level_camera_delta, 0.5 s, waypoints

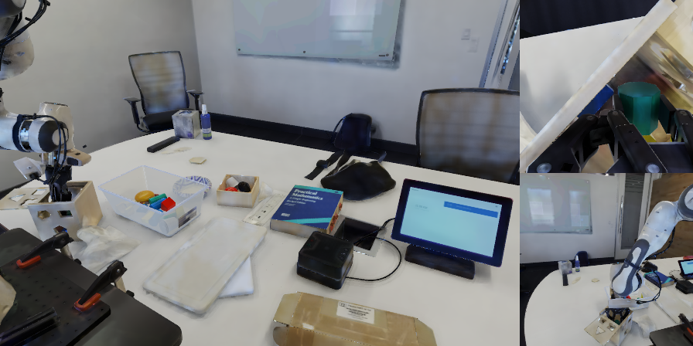R -652 564 864, -16 97 -19, -71 2 70, 38. Camera 642, -1 45 89, 100 3 0

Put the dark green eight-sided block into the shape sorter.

R501509505501499498462
